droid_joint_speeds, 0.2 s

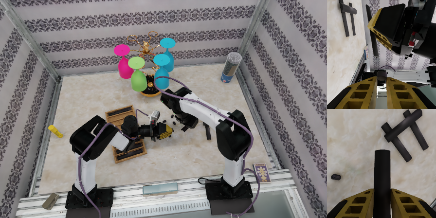R joints 36 109 87 -76 21 78, 296 -162 116, 12 -37 -92, -67 -71 20, 19. L joints -35 118 39 79 56 -91, 248 -59 134, -5 -100 -1, 2 -1 100, 10. Camera -127 -14 933, 53 -2 -85, -5 -100 0

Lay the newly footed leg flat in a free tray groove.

[0.17, 0.09, 0.10, -0.06, 0.16, 0.73, 1.00, -0.03, 0.03, 0.10, -0.07, -0.04, 0.01, 0.95]
